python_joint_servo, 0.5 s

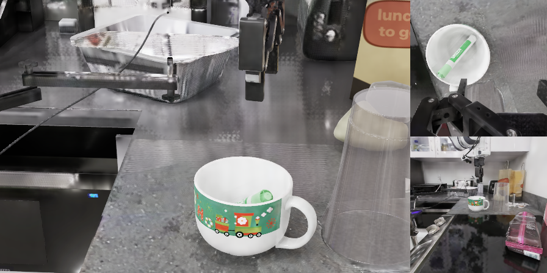R joints 23 31 6 -97 -5 130 51, 603 318 182, 2 1 -100, 36 93 1, 88. Camera 462 -415 475, 8 90 -44, 100 -9 0
arm.servo_j([0.394, 0.533, 0.105, -1.699, -0.095, 2.267, 0.894])
arm.gripper.move(0.088)

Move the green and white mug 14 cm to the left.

arm.servo_j([0.381, 0.542, 0.119, -1.700, -0.088, 2.253, 0.879])
